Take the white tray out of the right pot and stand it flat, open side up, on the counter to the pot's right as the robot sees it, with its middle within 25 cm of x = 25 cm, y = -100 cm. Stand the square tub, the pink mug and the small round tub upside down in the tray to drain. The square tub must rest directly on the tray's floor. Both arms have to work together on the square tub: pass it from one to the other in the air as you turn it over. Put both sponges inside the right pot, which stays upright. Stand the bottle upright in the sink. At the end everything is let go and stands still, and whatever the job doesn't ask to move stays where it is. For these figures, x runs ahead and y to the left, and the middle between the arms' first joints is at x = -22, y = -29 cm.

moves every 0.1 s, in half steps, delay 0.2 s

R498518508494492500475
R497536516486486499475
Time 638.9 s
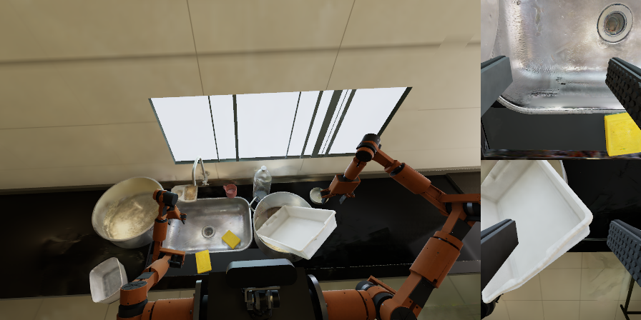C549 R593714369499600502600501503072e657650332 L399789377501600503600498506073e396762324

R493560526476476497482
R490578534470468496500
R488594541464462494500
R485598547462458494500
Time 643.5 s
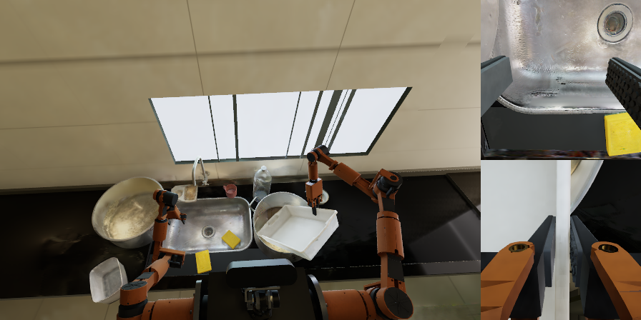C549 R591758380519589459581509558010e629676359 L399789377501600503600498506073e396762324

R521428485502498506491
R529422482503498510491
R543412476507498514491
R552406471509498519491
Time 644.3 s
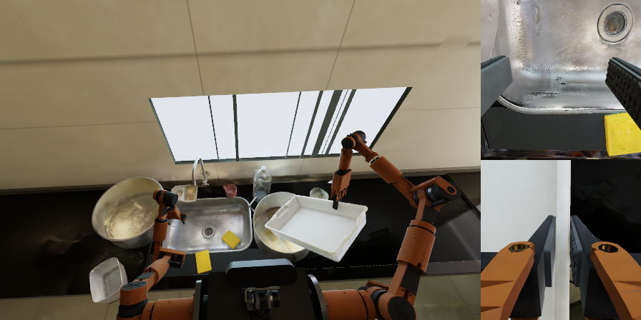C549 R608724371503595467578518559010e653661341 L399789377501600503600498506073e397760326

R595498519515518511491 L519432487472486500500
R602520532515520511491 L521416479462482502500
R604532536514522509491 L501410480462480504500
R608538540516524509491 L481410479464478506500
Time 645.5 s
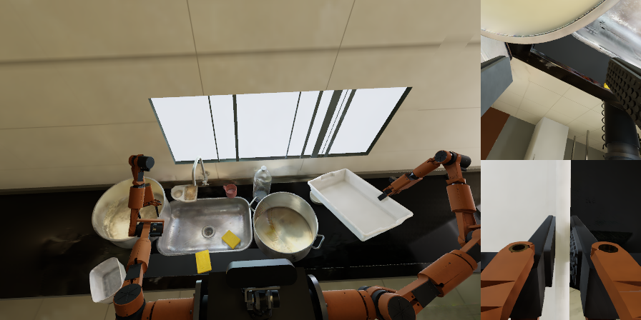C549 R673741390478597506594520529010e682674310 L369751365502590457585521549073e372726340

R577588484514516501491 L401494436524484509500
R575592478514516501491 L400500430528482510500
R575594480514516501491 L400502426527482512500
R575596478512516501491 L404504427525484511500e410510381
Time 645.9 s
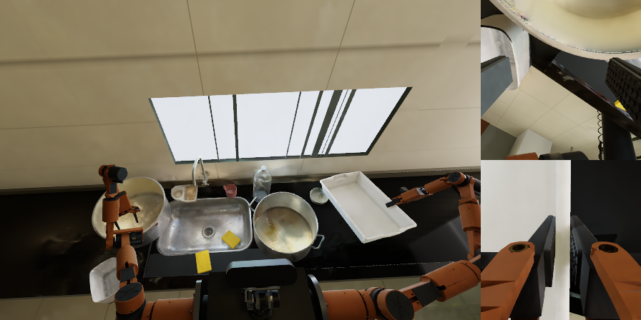C549 R690760387478596519596518519010e687681299 L348749352500596473576517563073e352727324

R573596476512516501491 L404502429527484512500e413504367
R573596478514516501491 L400500424528484510500
R569592478512514501491 L408502431524484509500
R565588480510514501491 L417502437522484509500
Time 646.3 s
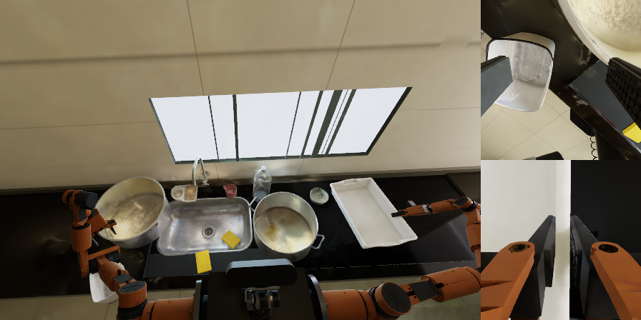C549 R706780383480593532598517511010e689685291 L327750337495600494567508574073e337730301

R547576483508512500491 L439500453518488507500e479508417
R533564486506510500491 L456500466512492505500e484502433
R516548495 L477500483506498502500
R504540498 L494500496
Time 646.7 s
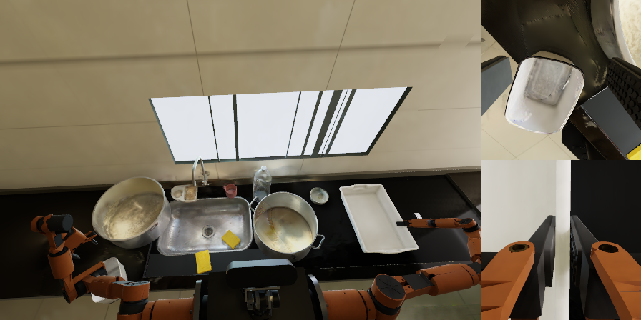C549 R718798379484590540599516504010e689689292 L313750326489599507560501580073e332733285

R500532500
R498528502 Le489488479
R498520502 Le487486473
R498516500
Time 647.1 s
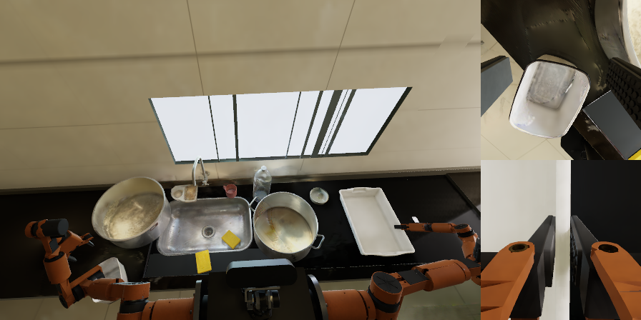C549 R718804380483590540598517503010e689692294 L312750326489599508560500580073e331733282

R498508502
R498504502
hold
hold
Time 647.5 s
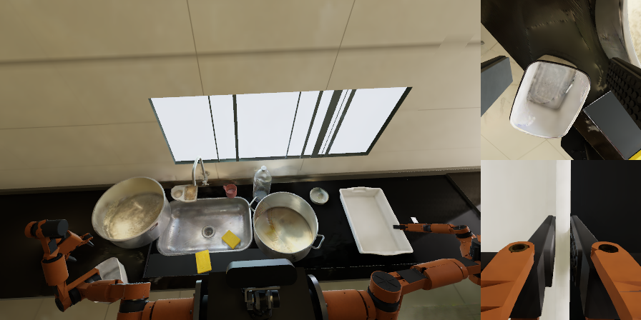C549 R718805380483590541598518502010e688693295 L312750326489599508560500580073e330732279

hold
hold
hold
hold
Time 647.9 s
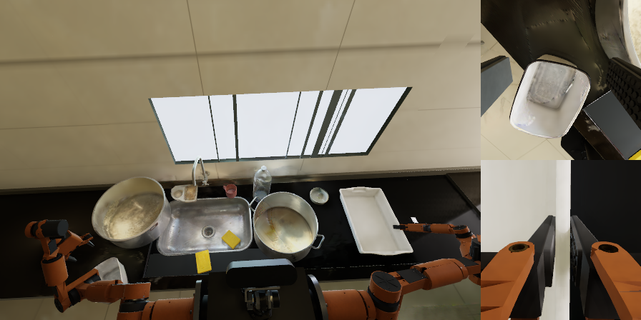C549 R718805380483590541598518502010e688693295 L312750326489599508560500580073e330731279

R500500500500498500527
R500500500500498500527
R500500500500502502523
R500500500500502502507
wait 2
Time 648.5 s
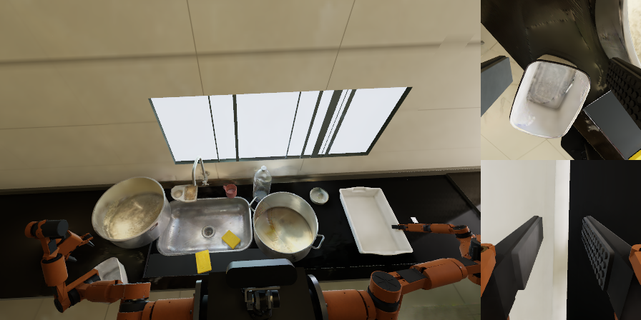C549 R718805380483590541599517503035e688693295 L312750326489599508560500580073e330731279

hold
R502486496
R505472490
R501458488
R497448490504498498500
R476444503508494498500
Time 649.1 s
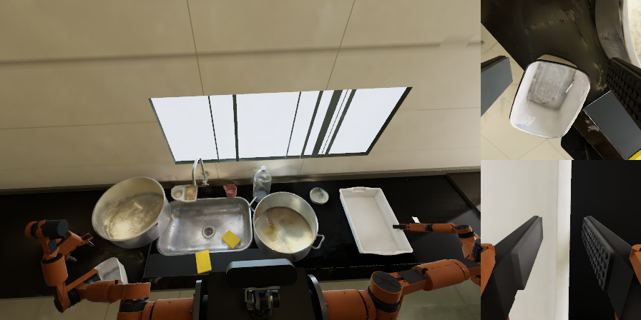C549 R717799379482589541598518504035e689689290 L312750326489599508560500580073e330731279

R457446516512494499500
R432452534516490497500
R415462547518488497500
R413464551520488497500
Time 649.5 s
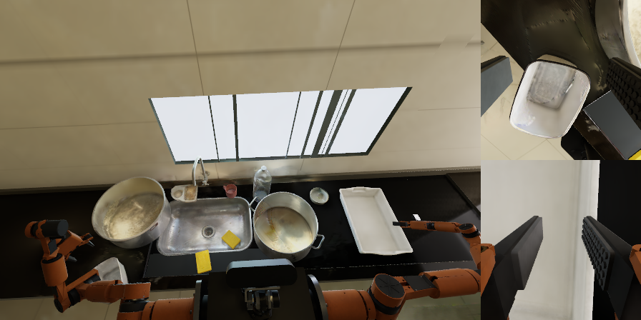C549 R708789382481586547598516510035e690685283 L312750326489599508560500580073e330731279

R405466555520486497500
R409468555520486497500
R407468555522486497500
R407468553520486497500
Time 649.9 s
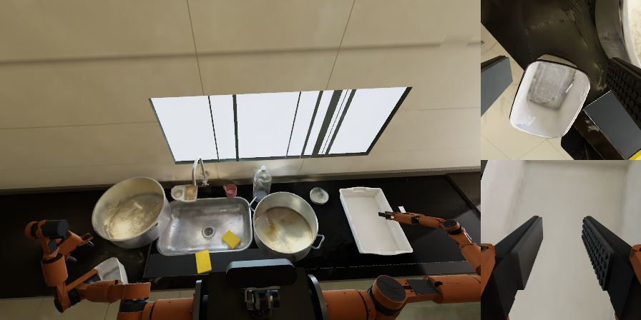C549 R688781394478578558597511522035e691683279 L312750326489599508560500580073e330731279

R405466553520486497500
R415470551518488497500
R421474546516490499500
R440478535514492499500
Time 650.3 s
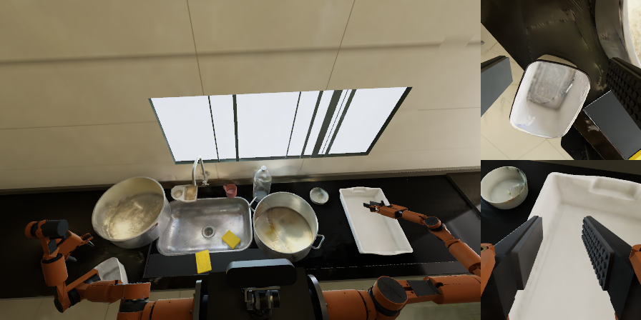C549 R667774405473569567594505533035e691683280 L312750326489599508560500580073e330731279

R457486524510494499500
R479494513
R498500504
hold
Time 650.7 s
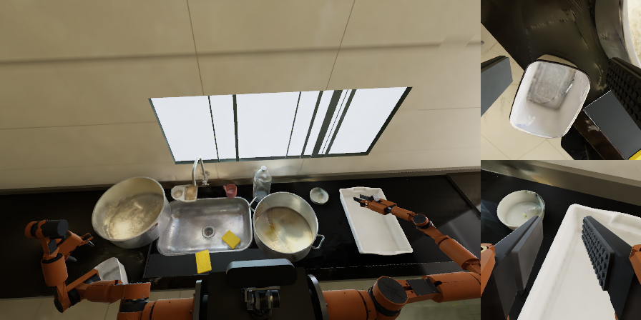C549 R658771411470564571593501538035e690684282 L312750326489599508560500580073e330731279

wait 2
L500504498e500500496
L499512490496502500500e499502486
L497524482494506498500e498502472
L497534474492510494500e496504456
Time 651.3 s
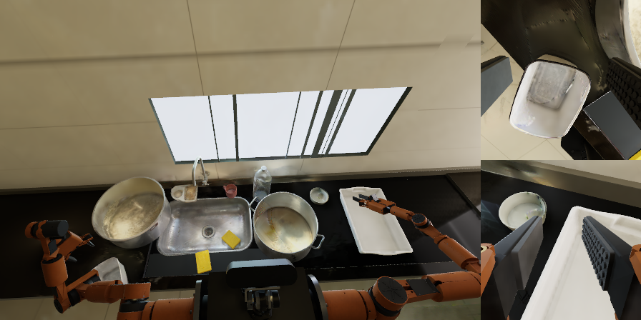C549 R658771411470564571593501538035e690684283 L312751325489599507560501580073e330732276

L498542466490512493500e495502446
L496544460490512493500e496498436
L496544456490514493500e494492432
L497542454490516493500e494484430
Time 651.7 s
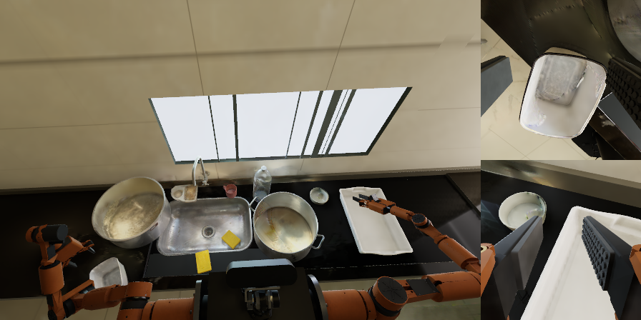C549 R658771411470564571593501538035e690684283 L312759319494600502567503574073e329731266

L499540450488514491500e494478430
L501534454490516491500e494470436
L502530458492518492500e495466440
L504526460490516493500e495464448
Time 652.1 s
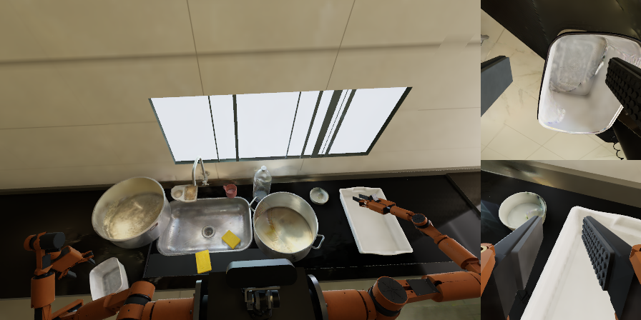C549 R658771411470564571593501538035e690684283 L311767309500600496576503565073e328727253

L504520468492514494500e494462458
L505516474494514492500e496462464
L507514478496512494500e498468470
L507512484498510496500e497472478
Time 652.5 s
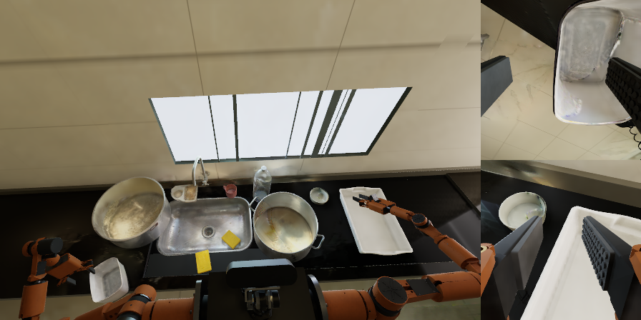C549 R658771411470564571593501538035e690684283 L312771303505599491583501555073e327720243

L505508488498508496500e499480486
L504504494e498488496
Le498496500
hold
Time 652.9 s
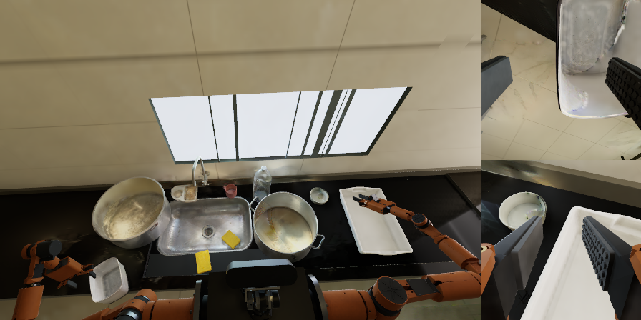C549 R658771411470564571593501538035e690684283 L313773300507599490586499550073e326715239

hold
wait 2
R489508511502504502500 L500500500500500500467
R479518525504508502500 L500500500500500500467
R464532540506514504500 L500500500500500500475
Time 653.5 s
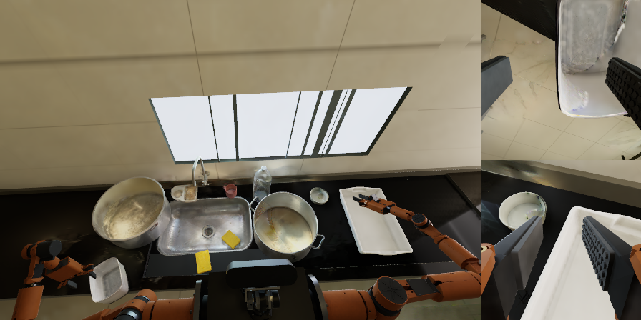C549 R658771412471563572593501536035e690685285 L313773300507599490586499550065e326715239

R453542553508518504500 L500500500500500500494
R443554555512524507500
R431566550514526509500
R434566538514526509500e462528612
